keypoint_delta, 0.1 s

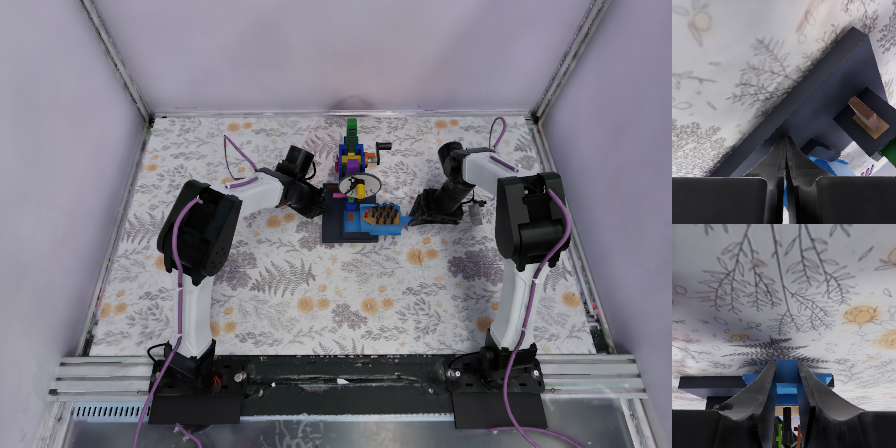R 195 931 566, -25 97 0, 0 0 -100, 16. L -33 929 602, 30 86 41, 52 -51 69, 0. Camera 958, 0 86 51, 100 0 0

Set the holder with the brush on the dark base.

R491498501501499485501500515 L494518492492510490486511483
